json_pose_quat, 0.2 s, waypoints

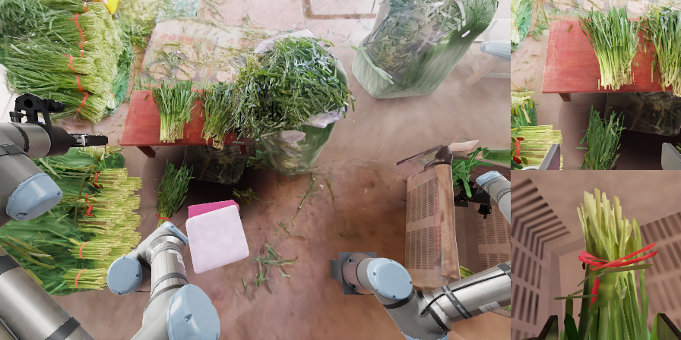R 379 -955 168, 38 60 -71, -79 61 10, 88. L 378 493 671, 50 1 -87, 0 -100 0, 88. Camera 71 9 1229, 36 0 -93, 1 -100 0
{"right": {"position": [0.379, -0.955, 0.168], "rotation": [0.320, -0.390, 0.838, 0.207], "gripper": 0.088}, "left": {"position": [0.378, 0.493, 0.671], "rotation": [0.002, -0.966, -0.001, -0.258], "gripper": 0.088}}

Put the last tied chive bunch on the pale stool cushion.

{"right": {"position": [0.369, -0.967, 0.171], "rotation": [0.319, -0.390, 0.838, 0.208], "gripper": 0.087}}
